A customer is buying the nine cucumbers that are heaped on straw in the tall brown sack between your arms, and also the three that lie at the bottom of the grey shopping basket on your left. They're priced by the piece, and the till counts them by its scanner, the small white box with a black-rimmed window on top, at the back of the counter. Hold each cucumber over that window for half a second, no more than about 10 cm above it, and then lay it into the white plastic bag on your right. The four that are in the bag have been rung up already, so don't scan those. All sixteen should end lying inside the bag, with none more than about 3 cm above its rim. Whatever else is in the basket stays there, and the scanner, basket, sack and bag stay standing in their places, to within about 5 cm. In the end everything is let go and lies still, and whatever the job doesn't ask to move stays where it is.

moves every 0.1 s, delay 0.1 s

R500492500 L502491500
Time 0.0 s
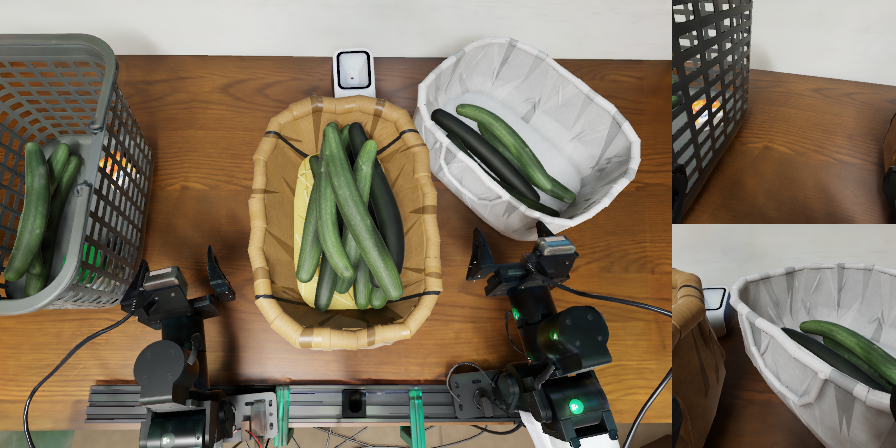C571 R568648302492513599600501508097 L440652291478512597598500522096

R500485500 L503481499
R497464501498500500500 L507457499499505500500
R495443503498500501500 L509429500501510501500
R486439510488500503500 L512426505501522502500
R479447516479502505500 L517439510498534503500
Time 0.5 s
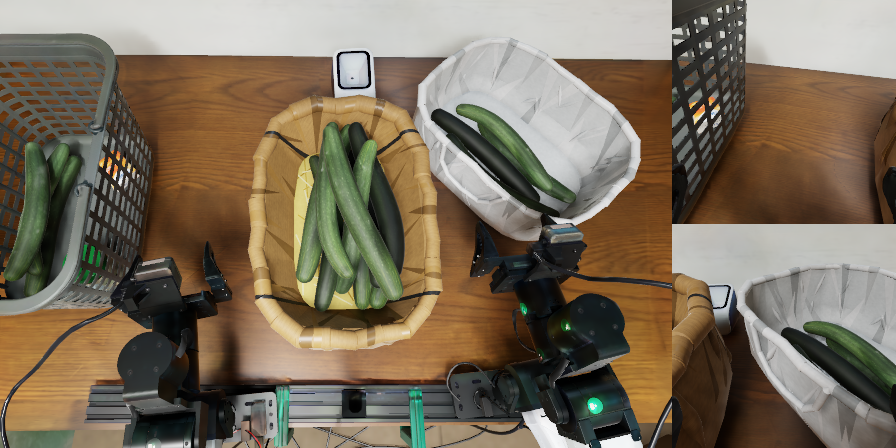C571 R566638302489524596599501511097 L439640292482519596598501518096

R474460521473503507500 L525457512495545504500
R475467523473506509500 L536462513496554504500
R476472523475507509500 L539461511499557504500
R475473523477506510500 L536458509503557506500
R477476519482505510500 L528456509507554507500
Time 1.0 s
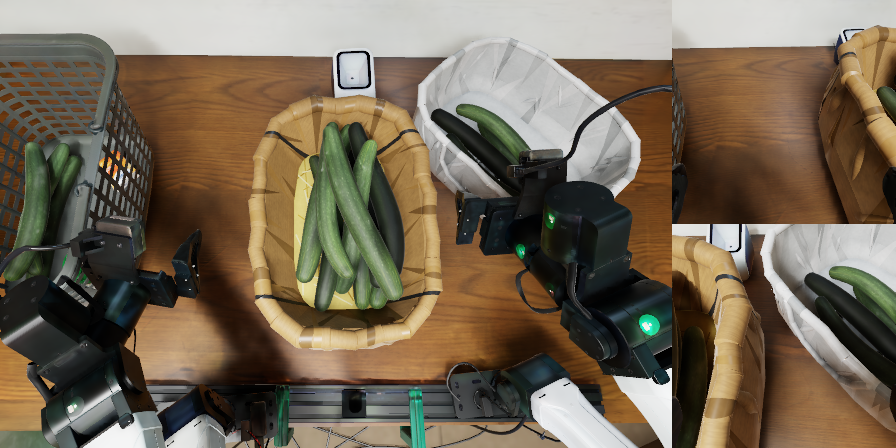C571 R555630311490567573600507507097 L443634297532541585595489470096

R477477516486503510500 L520455511512550509500
R481481510492502509500 L512459512518542511500
R484485508495501507500 L505462514522536513500
R490489503498501505500 L503470512522526512500
R492489503500500504500 L501477512521520511500
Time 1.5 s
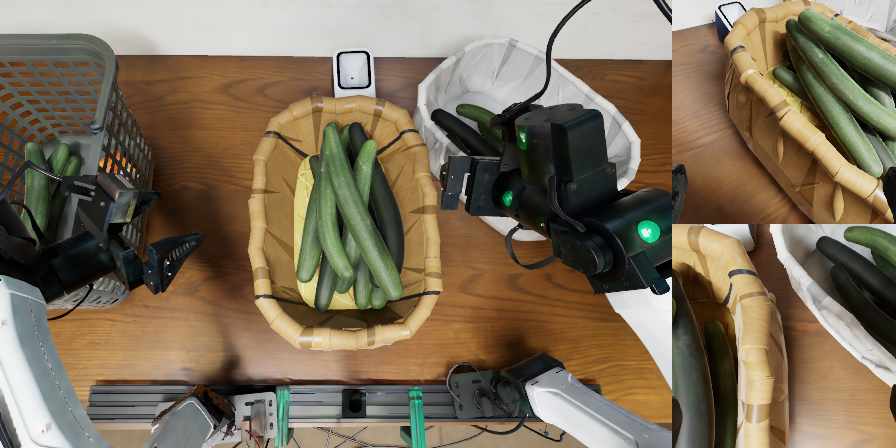C571 R550627315488578562599513502097 L448627299568544558570482431096

R494490501502500503500 L503482507516512507500
R495491502502500503500 L502484506513507505500
R496492501502500503500 L502486505510504502500
R496492502502500503500 L502486504508503501500
R497492502 L502486504507502500500
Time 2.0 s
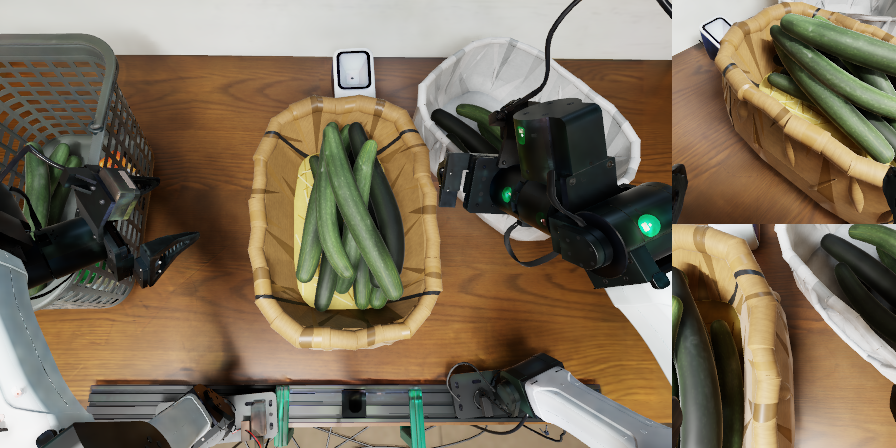C571 R549626315487578561599516502097 L448625300572544554562495422096

R498494501 L502486505506501499500
R498497501 L502489504505501499500
L502493502503501499500
L501496501
hold
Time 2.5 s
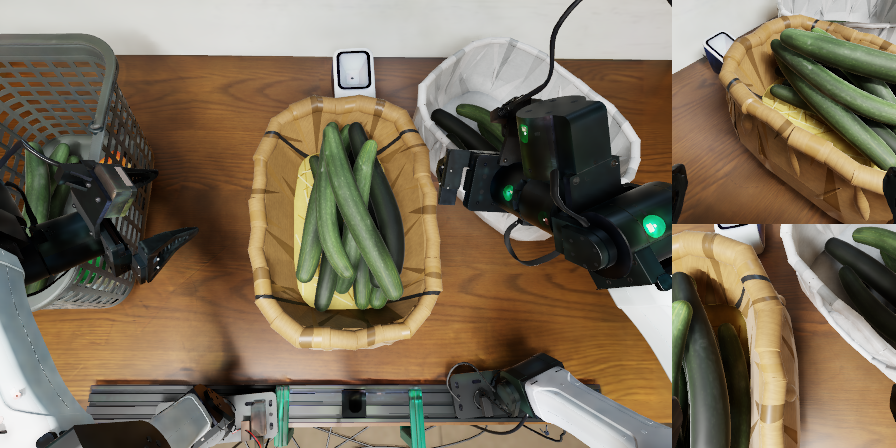C571 R548625315486577562599517502097 L448622301573541555561499420096

hold
hold
hold
R492499496500498499500
R484500492498495499500
R467501484496490499486
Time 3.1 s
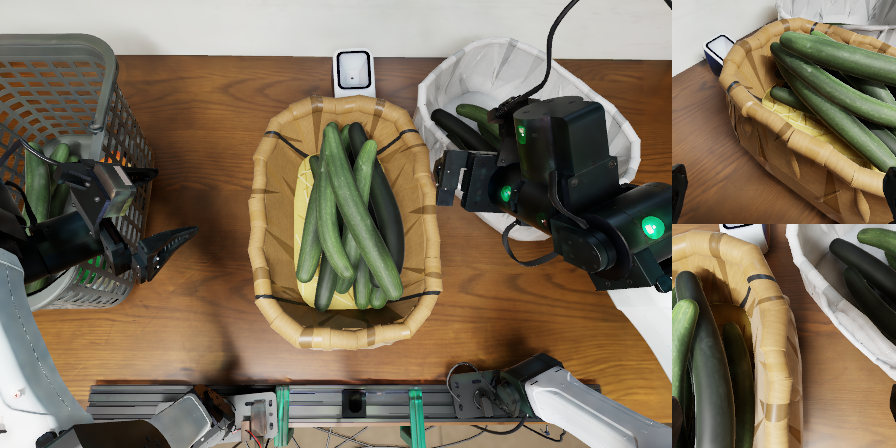C571 R546624314483577562598517505097 L449622301573540555560499420096

R456504477494487497486
R447507472492484497481
R445508472492484496487
R454508476493487496486
R462509480495489497492
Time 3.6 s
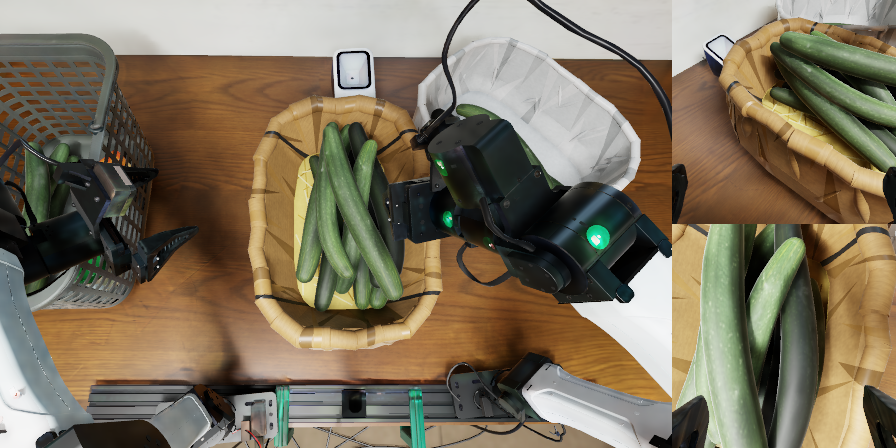C571 R520625303469582548594518530067 L449622301573540555560499420096

R477508487496494497494
R486507491497496498500
R495505495498499498500
R500504497
R502504499
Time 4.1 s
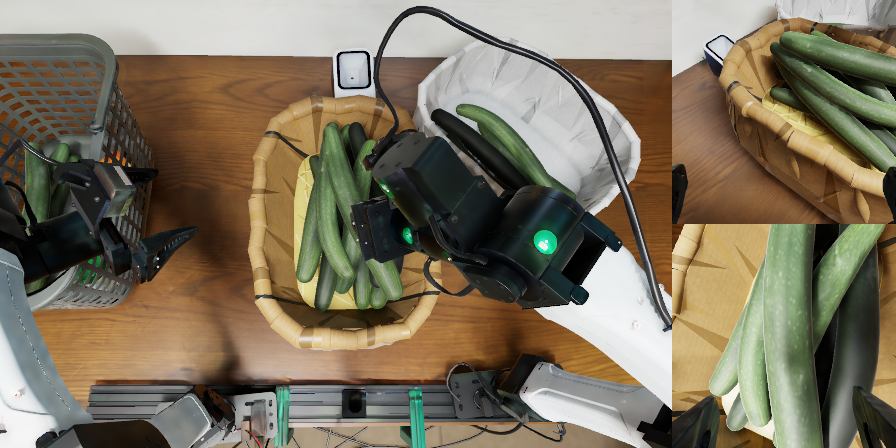C571 R513626299467584543591518536061 L449622301573540555560499420096

R503504500
R503504499
R502504500
R502502500
hold
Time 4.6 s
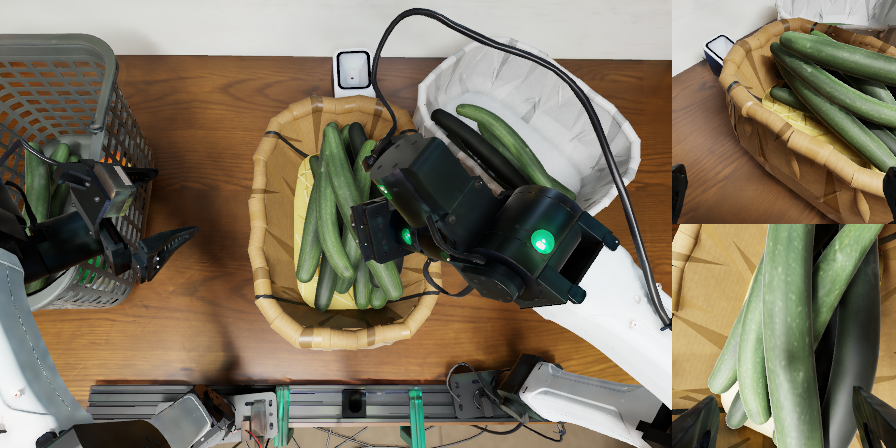C571 R513627299468585542592517536061 L449622301573540555560499420096

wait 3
R498506505
R495513509
R491524515500499499500
R492534517
R495532512498498497500
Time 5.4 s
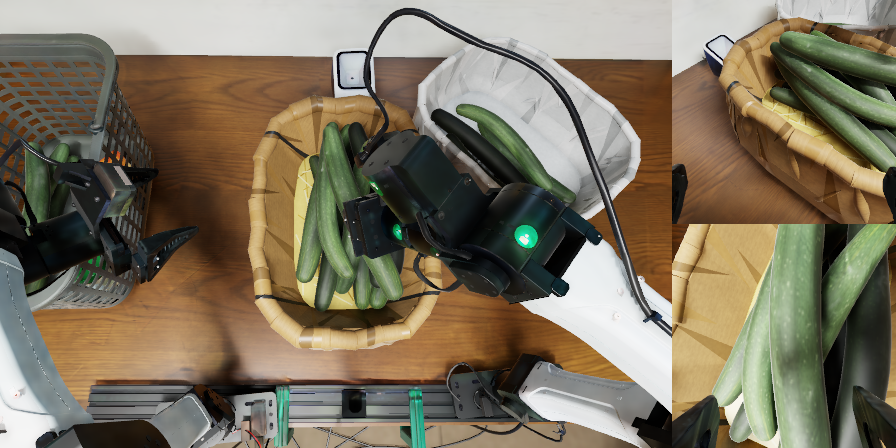C571 R509631302466583544591518536061 L449622301573540555560499420096

R498529510498499498500
R497524509
R498522506
R499522505498498498500
R499520505498498498500
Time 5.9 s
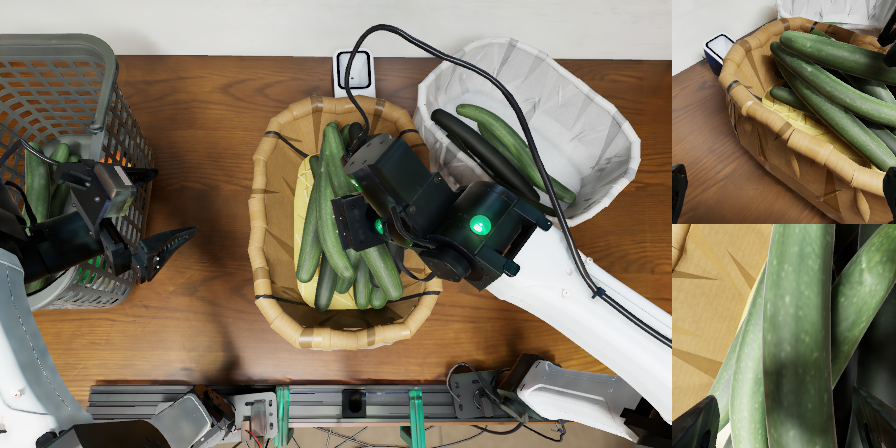C571 R507637305467584544592517536061 L449622301573541555560499420096

R500517504
R501517504
R501516504
R500517504
R500518504
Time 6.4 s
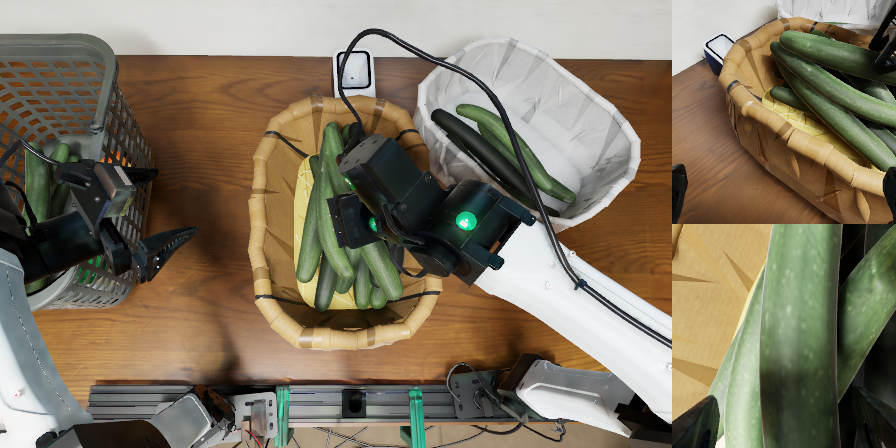C571 R506640307467584544592516537061 L449622301573541555560499420096

R500519504
R501517503
R502514501
R503511500
R503510500
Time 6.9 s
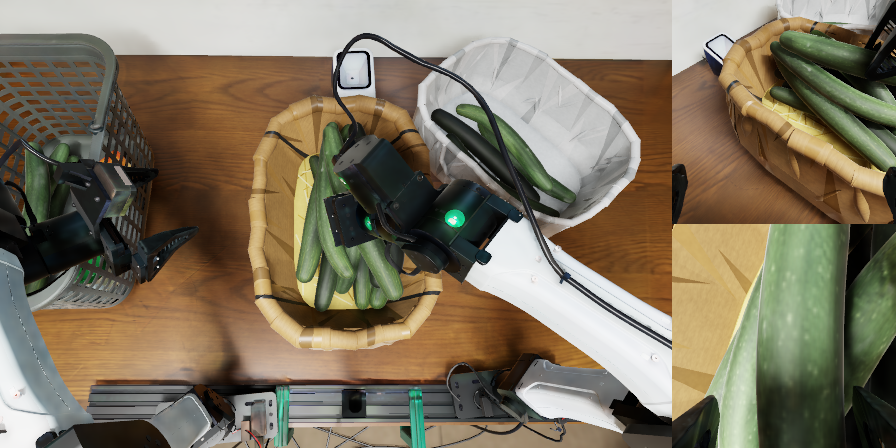C571 R505642308468584544592516537061 L449622301573541555560499420096

R503510500
R503510500
R502508500
R500505500499499500480
R500502500499500500480
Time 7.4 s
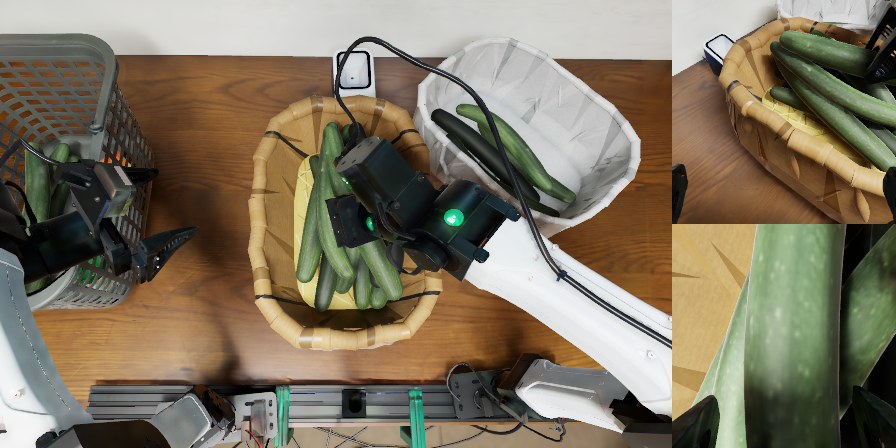C571 R506644308468585542591516537056 L449622301573541555560499420096

R500502500500500500490
hold
hold
hold
hold
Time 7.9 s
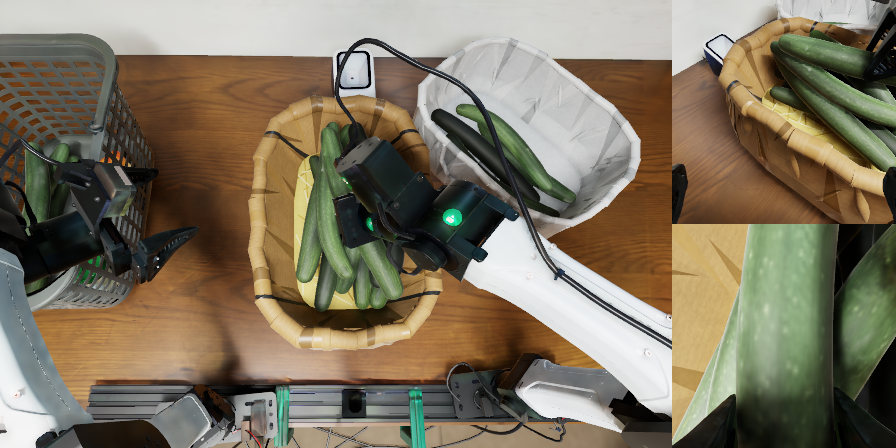C571 R506645308468585542591516537041 L449622301573541555560499420096

hold
R500499500500500500460
R500499500500500500460
R500499500500500500465
R500499500500500500465
R500499500500500500465
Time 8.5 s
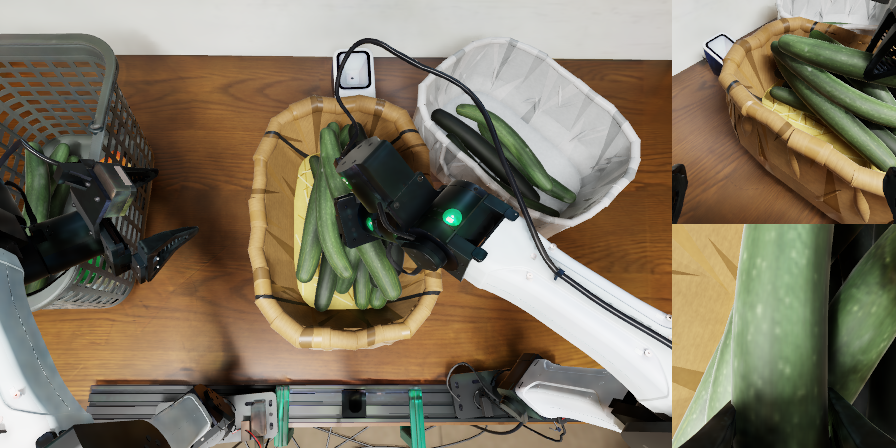C571 R506645308468585542591516537036 L449622301573541555560499420096

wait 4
R500490501
R500480502498500500490
R500462517501496497490
R498446533506492496490
R498451557517485493490
R501465570525479489490
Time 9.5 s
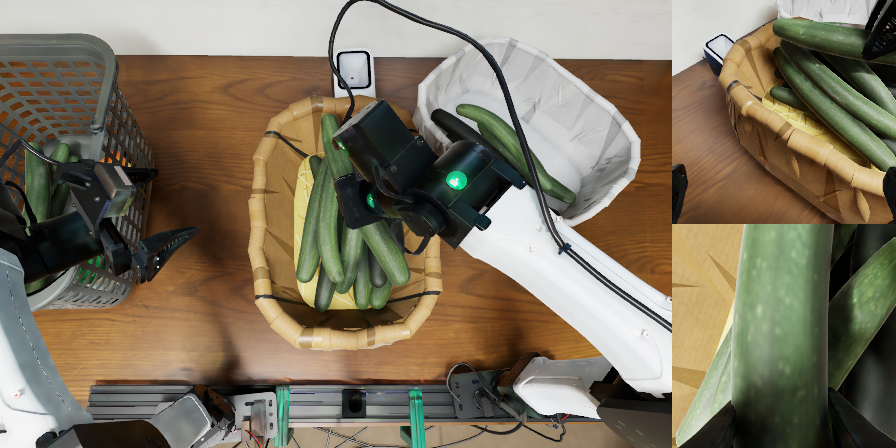C571 R507636314472587539591511540036 L449622301573541555560499420096

R505483575529475483490
R507490576531473480490
R508489574532473478490
R509486574533473478490
R509484573533473478490
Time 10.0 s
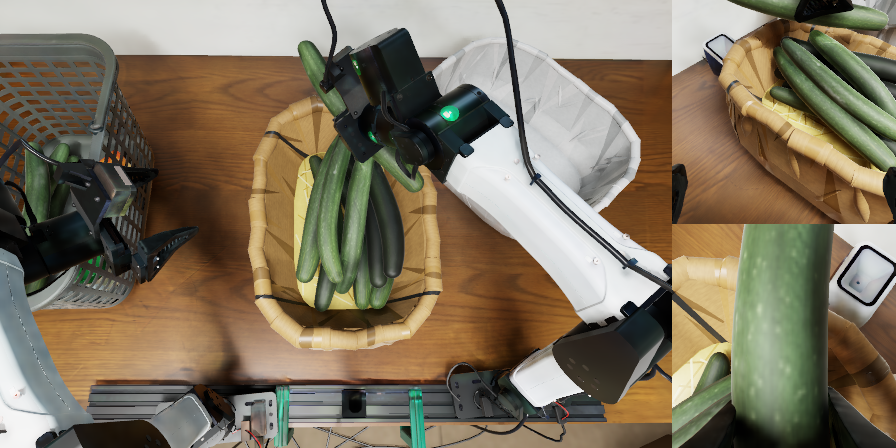C571 R507633345470575559575480563036 L449622301573541555560499420096

R508484572533473478490
R506485572532472478490
R503486572532471478490
R500494570528472480490
R498501567525474481490
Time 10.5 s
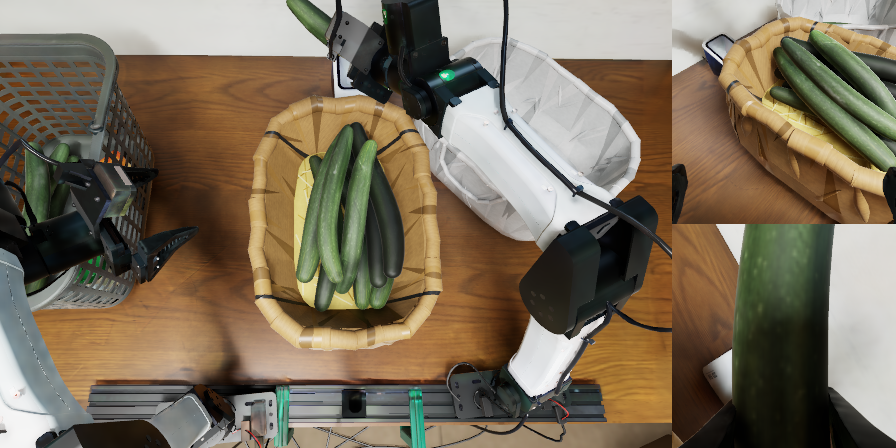C571 R511634380465554576540435564036 L449622301573541555560499420096

R495514555518478485490
R493522545512483489490
R492528533506488493490
R491529527503492497490
R493522521502495499490
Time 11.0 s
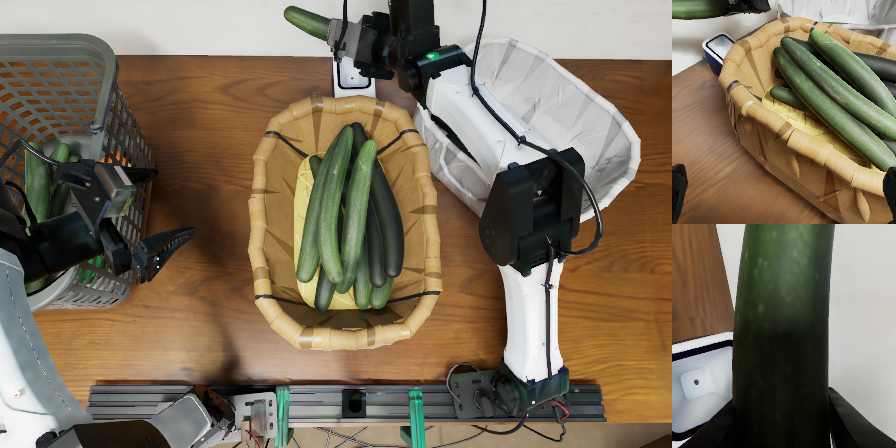C571 R511651397459554574517425564036 L449622301573541555560499420096

R495516519501497500490
R497503515502498501490
R498495512503498502490
R498487508503498502490
R498484506503499502490
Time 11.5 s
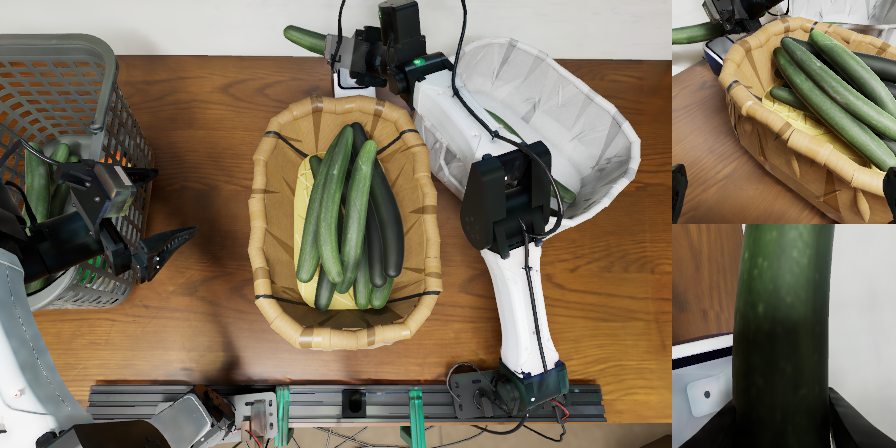C571 R510664402459557571513427567036 L449622301573541555560499420096

R498483505504499503490
R499484505504499503490
R499485504503499503490
R499485504503499502490
R499485504503500502490
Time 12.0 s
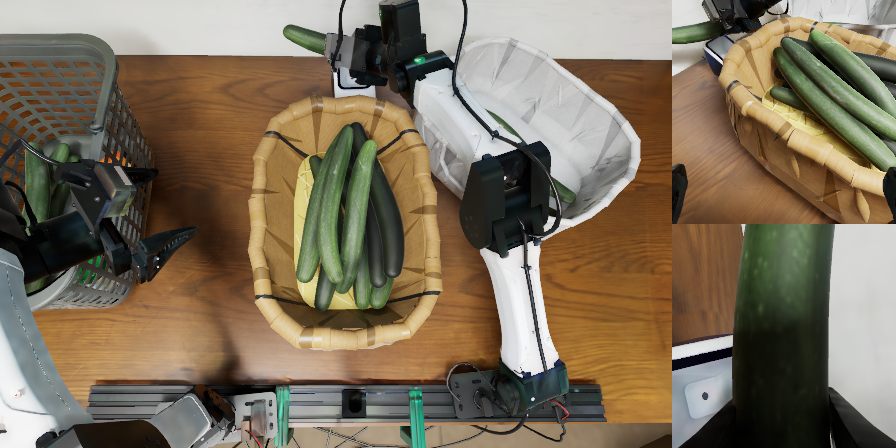C571 R509663402458557571513427567036 L449622301573541555560499420096

R499488503503500502490
R499495501
R500497500
hold
hold
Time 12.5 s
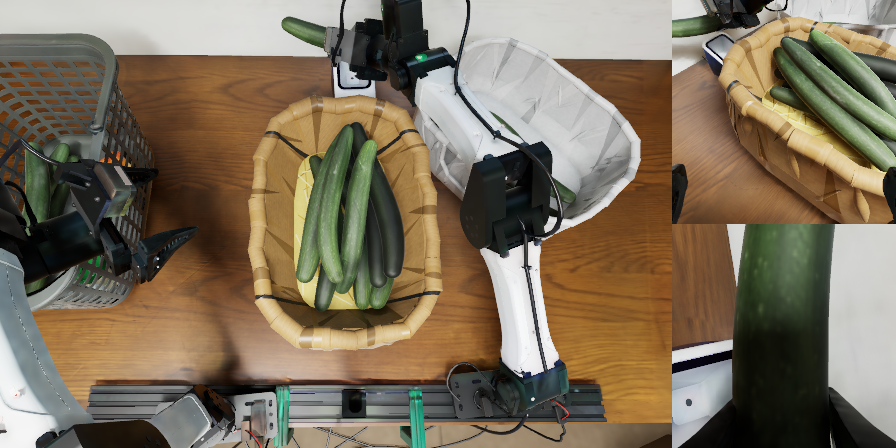C571 R509660403457554572514425565036 L449622301573541555560499420096

R502492497
R503486495501500501490
R508468489503500501490
R512450483505500502490
R522425473505503505490
R531409465505505507490
R543421455496508510490
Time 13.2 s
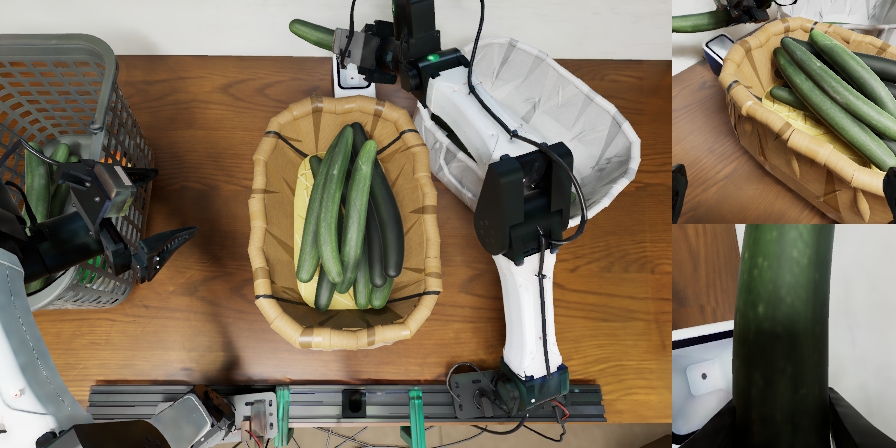C571 R514654397457555572516427566036 L449622301573541555560499420096

R551445447486511511490
R555477443476514512490
R555497443470515513490
R553505443468516514490
R551502444469516514490
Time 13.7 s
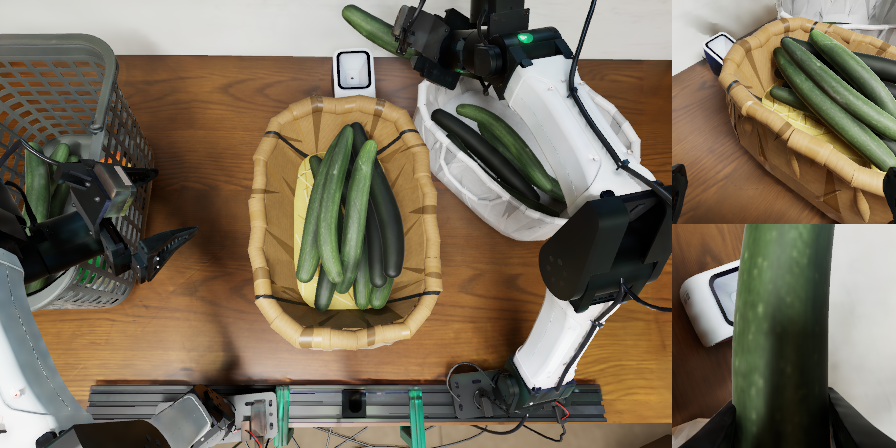C571 R538640377463570561537450579036 L449622301573541555560499420096

R550497444471516514490
R548495444472515515490
R547498446473514514490
R545502449475514514490
R534519461482510511490
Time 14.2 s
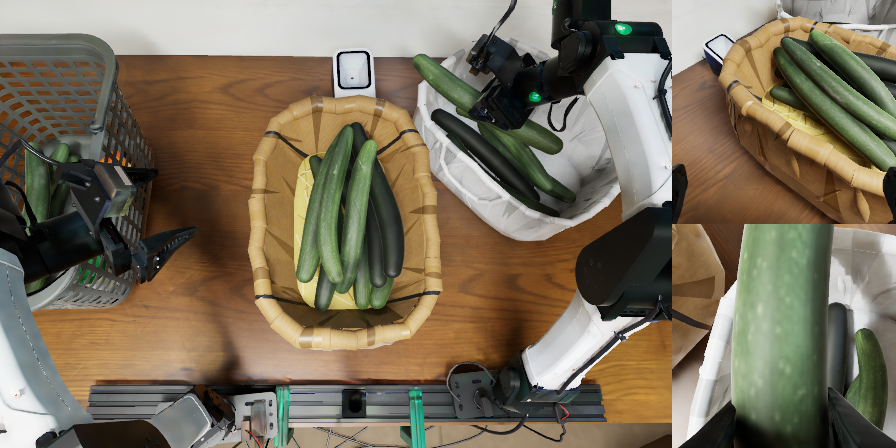C571 R564647353463588530562499579036 L449622301573541555560499420096

R523539470487507509490
R507559476491502507490
R498567483495499505490
R493559487497498504490
R492552487497498503490
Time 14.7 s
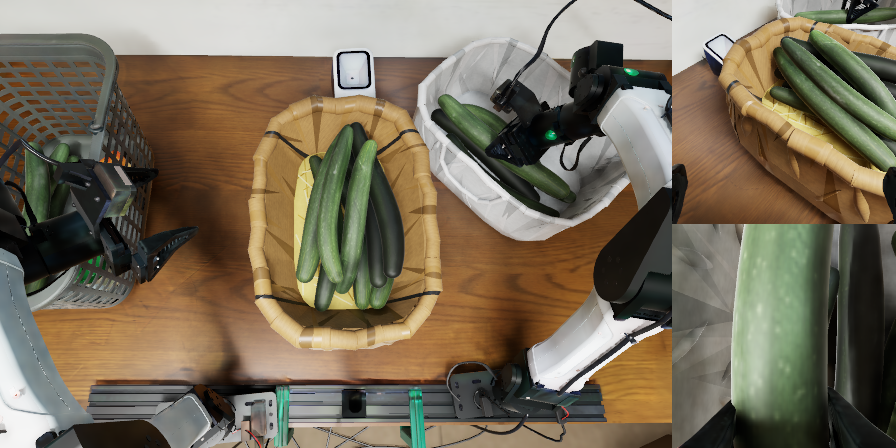C571 R574669346460588524570513571036 L449622301573541555560499420096

R493543489496498503490
R493539488495498503490
R493536488495497503490
R493535489495497503490
R493535489495498503490
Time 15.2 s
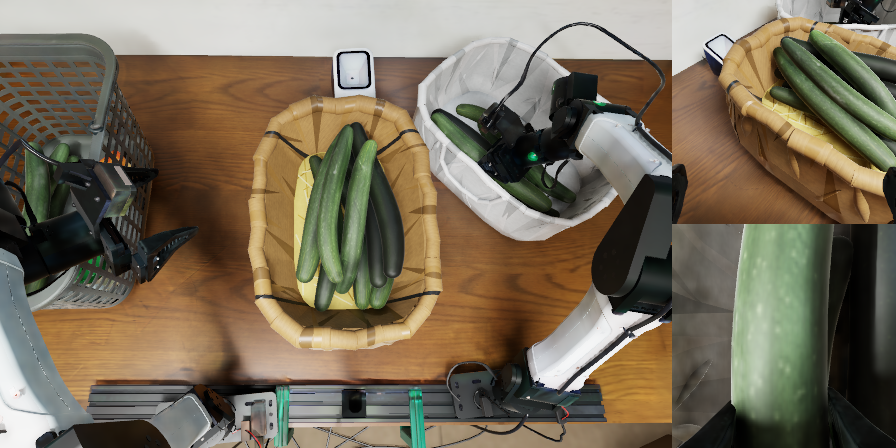C571 R574680346460588525570512571036 L449622301573541555560499420096

R493535488495498503490
R493532487495498503490
R492536486494497503490
R492536485493497502490
R493535484492497501490
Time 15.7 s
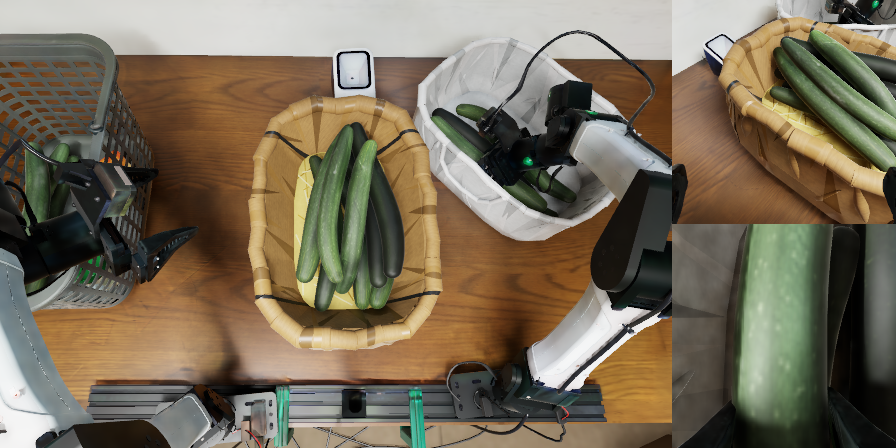C571 R574683347458586528570511571036 L449622301573541555560499420096

R494534482491497501490
R494534482491497501490
R494534482491497501490
R494534482491497501490
R494534482491497501490
R494534482491497501490
R497517491495498500514
R500500500500500500513
R500501500500500500511
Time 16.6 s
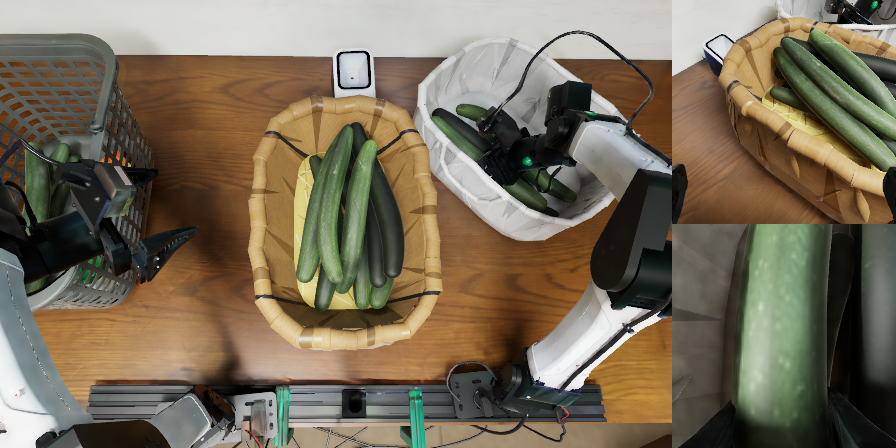C571 R574684347458586529570510571048 L449622301573541555560499420096

R500501498
R500492497
R499483497498499500500
R499460497497499500500
R499440499497498500500
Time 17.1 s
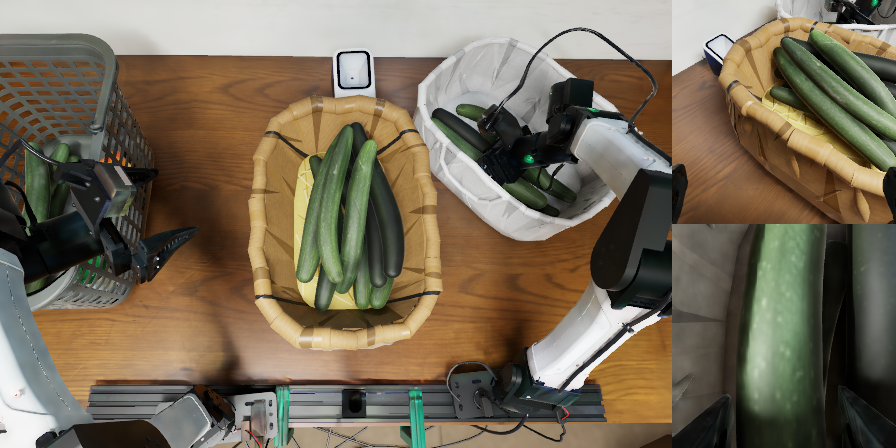C571 R574680347458587525570514570048 L449622301573541555560499420096

R499422501499498500500
R498414502501498499500
R490415495502501499500
R483420488501504499500
R465437474501513500500
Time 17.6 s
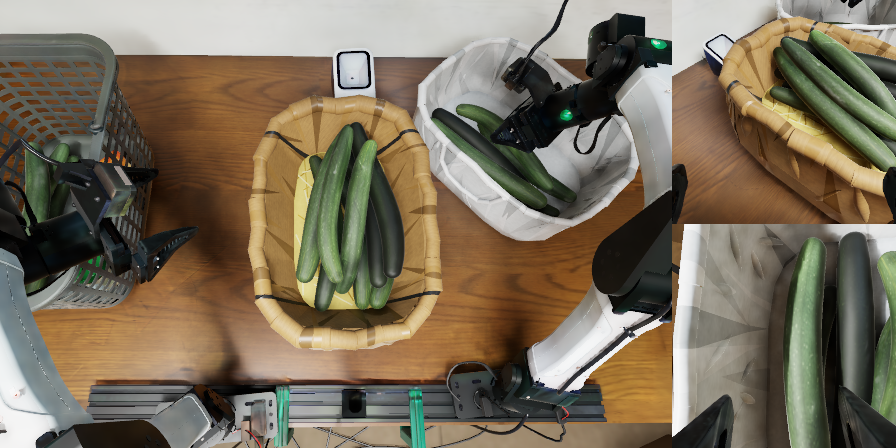C571 R573651347457587523571517569048 L449622301573541555560499420096

R448453464501520500500
R437472450498526501500
R437487445495531502500
R441500445492535502500
R445506447491537501500
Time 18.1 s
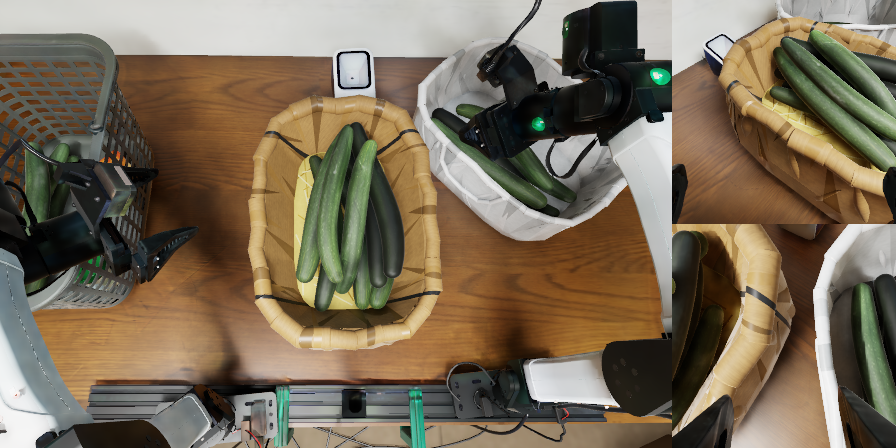C571 R549631332461584539583513554048 L449622301573541555560499420096

R448508449493539500500
R452508452495541499500
R457512456497543499500
R461515461499544498500
R472520468500540497505
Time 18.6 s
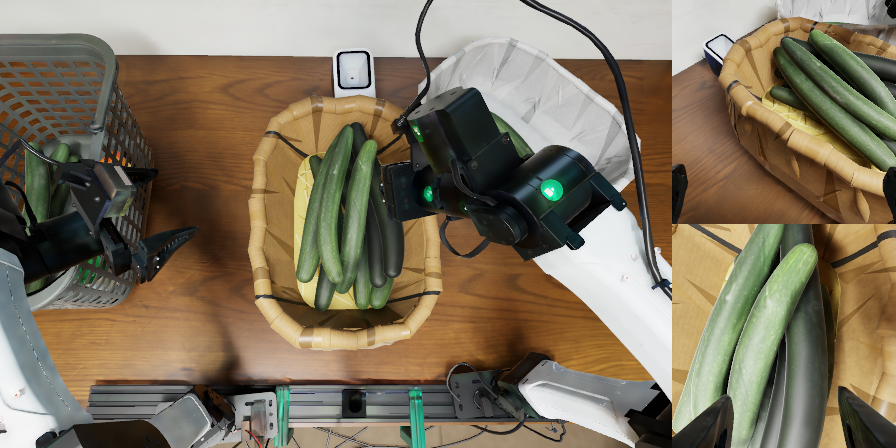C571 R519630309472585545595519524048 L449622301573541555560499420096

R478522478502536497505
R488515491504529497500
R494509496505522497500
R501503501505515497500
R504502502504509496500
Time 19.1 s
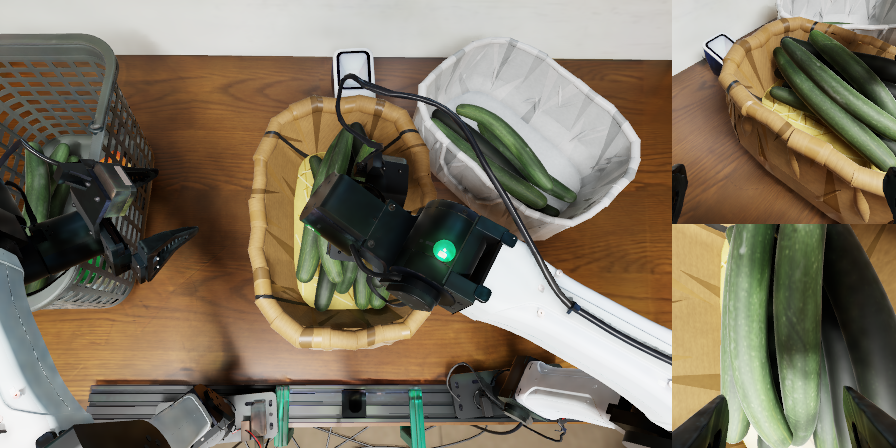C571 R509636299488586550598519492052 L449622301573541555560499420096

R506502503503505495500
R505503502503503494500
R505504501502501494500
R505505501502501494500
R503504500502500495500
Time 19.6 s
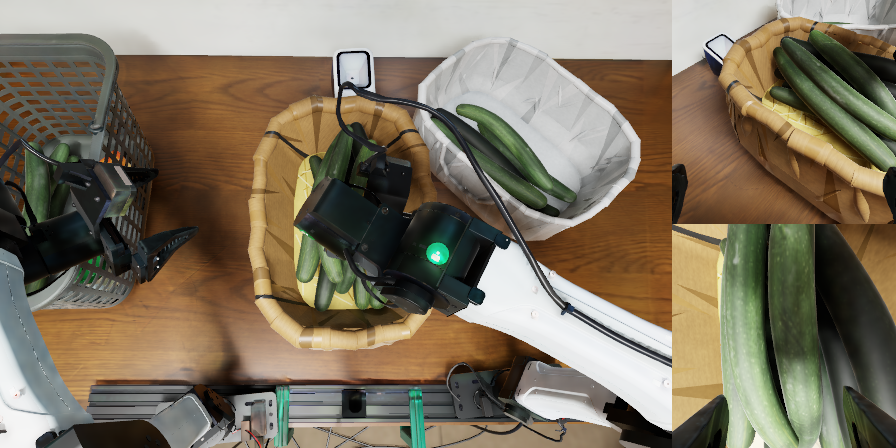C571 R509635299491585552597519486052 L449622301573541555560499420096

R502503500501500496500
R502502500
hold
hold
hold
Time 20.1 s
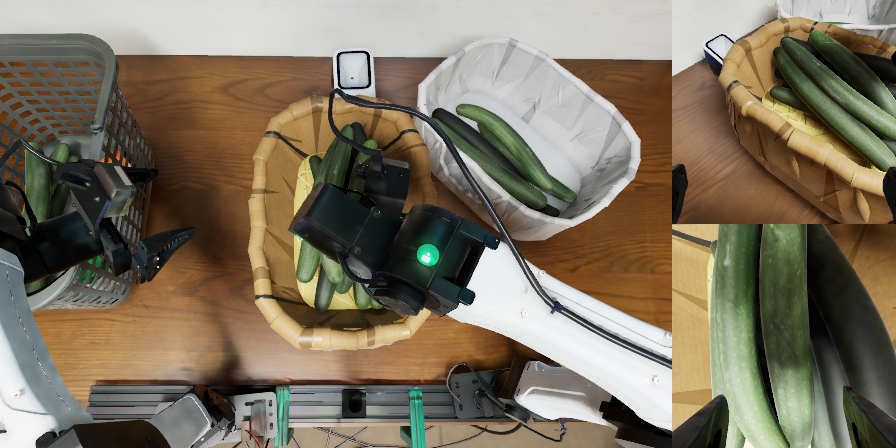C571 R510636300494584553598515486052 L449622301573541555560499420096

R499509501
R499518503
R499529507
R503534509
R503528507
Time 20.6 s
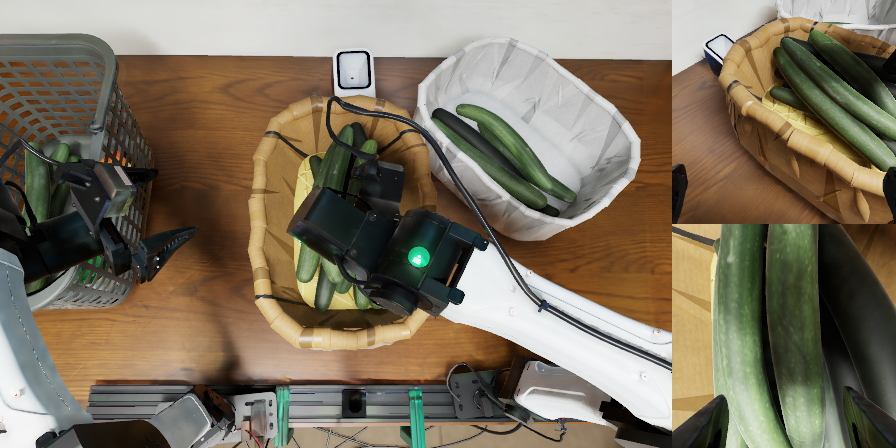C571 R508641301492583555597518486052 L449622301573541555560499420096

R505524507498499498500
R504521507498498498500
R504521508498498498500
R503521507497499498500
R503519504497499498500
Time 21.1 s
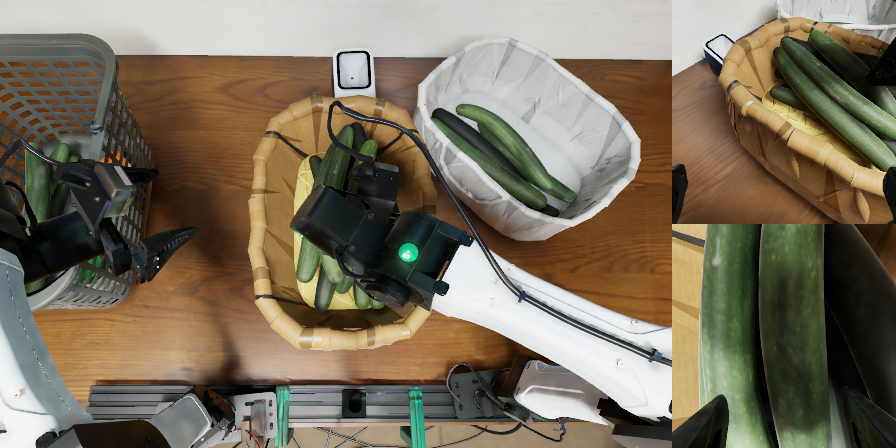C571 R508646304493583556598517487052 L449622301573541555560499420096

R503518503497499499500
R503517504497499499500
R503518504496499499500
R503516502496499499500
R502516502497498499500
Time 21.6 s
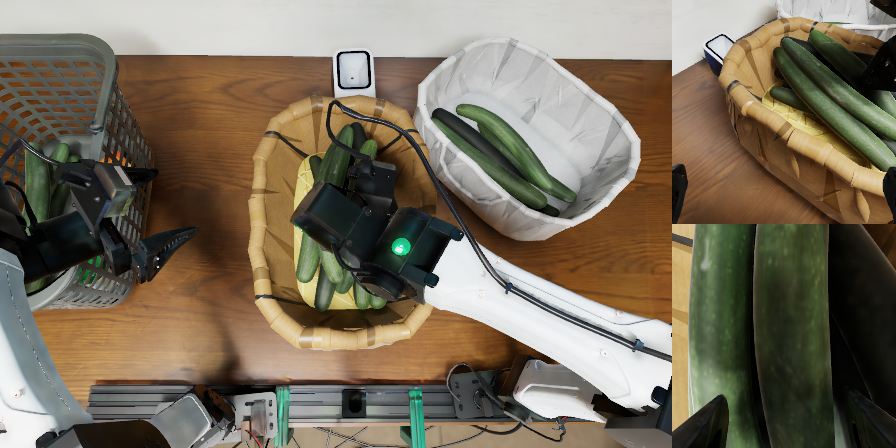C571 R508650306494583555598517486052 L449622301573541555560499420096

R502517503497498499500
R503517503497499499500
R504516501496499499500
R504515500496499499500
R504515500496499499500
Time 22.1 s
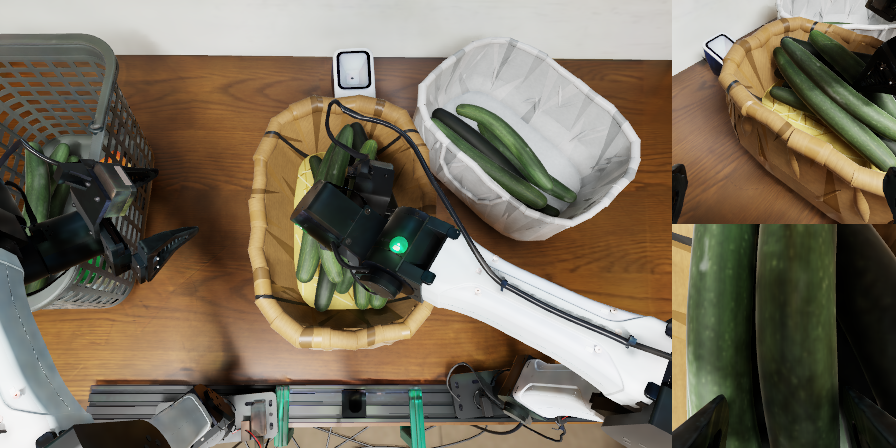C571 R507650307493583556598517487052 L449622301573541555560499420096

R504515500496499499500
R504515500496500499500
R505515500496500498500
R505515500496500498484
R505515500496500498484
R505515499496500498492
